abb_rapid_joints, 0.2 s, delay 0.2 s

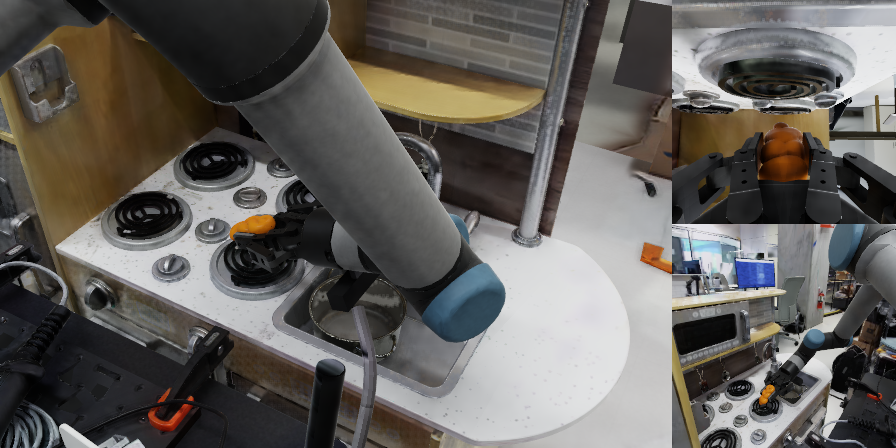R joints -211 -31 90 -94 -36 -330, 608 26 72, 1 94 -34, -100 1 -1, 35. Camera 21 -460 701, 66 40 -63, 52 -85 0
MoveAbsJ [-210.9,-30.9,89.6,-94.4,-35.6,-330.3], vmax, fine, tool0;
g_MoveTo 35.2;

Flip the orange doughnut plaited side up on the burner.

MoveAbsJ [-210.7,-28.9,88.9,-95.5,-35.6,-330.2], vmax, fine, tool0;
g_MoveTo 0.0;
